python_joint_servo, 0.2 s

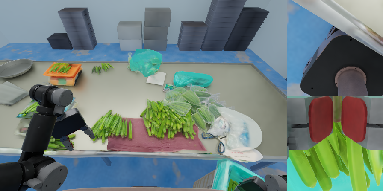R joints -119 85 -83 106 8 -78 -135, 139 -550 -79, 0 0 -100, -80 -60 0, 12. L joints -116 -107 103 -94 11 123 -47, 384 376 137, 0 0 -100, 53 -85 -1, 106. Torso joints 206. Base. Head 0 47. Camera 77 2 864, 69 1 -73, 1 -100 -1
right.servo_j([-2.079, 1.489, -1.441, 1.853, 0.136, -1.360, -2.351])
right.gripper.move(0.012)
left.servo_j([-2.024, -1.876, 1.794, -1.637, 0.199, 2.146, -0.826])
left.gripper.move(0.106)
torso.move(0.206)
base.move(0.000, 0.000, 0.000)
head.move(0.001, 0.814)

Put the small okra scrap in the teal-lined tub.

right.servo_j([-2.073, 1.489, -1.444, 1.818, 0.135, -1.331, -2.353])
right.gripper.move(0.011)
